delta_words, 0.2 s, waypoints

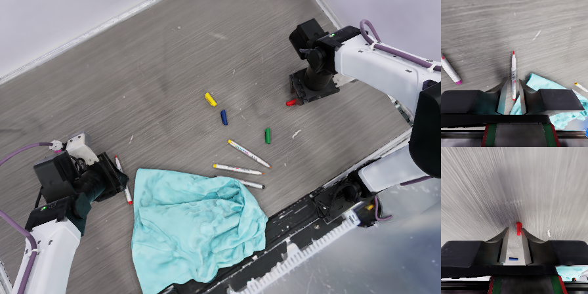R 213 728 280, 17 98 7, 31 2 -95, 32. L -260 728 55, 6 88 47, 91 -25 34, 29. Camera 752, 0 98 19, 100 0 0

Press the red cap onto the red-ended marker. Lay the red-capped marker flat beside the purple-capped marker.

R right 2 down 7 near 10 tipnear 2 tipright 1 open 1 L left 2 down 2 near 2 tipnear 1 ccw 1 tipleft 1 open 1
